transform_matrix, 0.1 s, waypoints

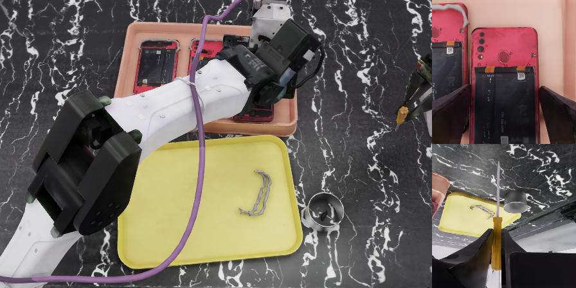R 322 -301 157, -14 19 -97, -82 -57 1, 10. L 456 -76 49, 75 1 -66, -4 -100 -6, 81. Camera -6 -7 710, 44 0 -90, 1 -100 0
right matrix: 0.550 -0.823 -0.141 0.322 -0.800 -0.568 0.192 -0.301 -0.238 0.007 -0.971 0.157; gripper: 0.010
left matrix: 0.655 -0.043 0.754 0.456 -0.073 -0.997 0.006 -0.076 0.752 -0.059 -0.656 0.049; gripper: 0.081

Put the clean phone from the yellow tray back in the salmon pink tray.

right matrix: 0.542 -0.830 -0.135 0.323 -0.807 -0.558 0.193 -0.302 -0.235 0.005 -0.972 0.157; gripper: 0.000
left matrix: 0.602 -0.056 0.796 0.473 -0.038 -0.998 -0.041 -0.092 0.797 -0.005 -0.604 0.078; gripper: 0.062
